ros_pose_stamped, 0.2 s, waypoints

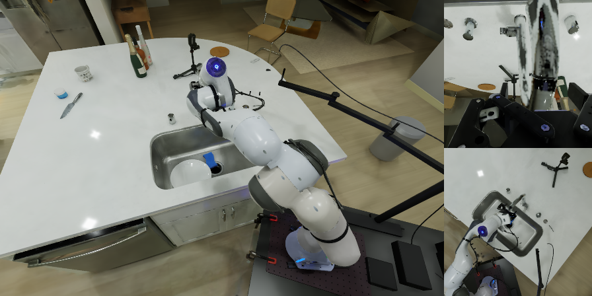R 488 617 350, 58 38 -72, -52 86 3, 89. Camera -308 298 978, 58 17 -80, 27 -96 0
pose: {position: {x: 0.4885, y: 0.6169, z: 0.3499}, orientation: {x: -0.243, y: 0.895, z: 0.113, w: 0.357}}
gripper: {position: 0.0885}

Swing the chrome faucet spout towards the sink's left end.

pose: {position: {x: 0.4901, y: 0.6244, z: 0.3556}, orientation: {x: -0.236, y: 0.896, z: 0.131, w: 0.353}}
gripper: {position: 0.0883}
